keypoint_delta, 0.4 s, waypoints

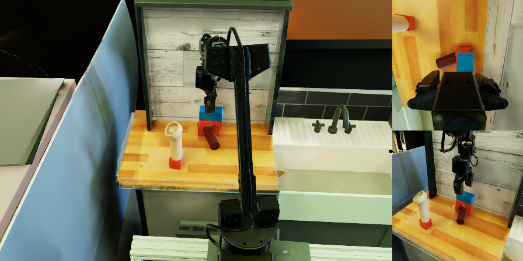R 35 604 810, -2 100 -2, 7 2 100, 56. Camera 723, 0 65 76, 100 0 0

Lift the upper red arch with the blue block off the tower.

R499554506506500501500499501
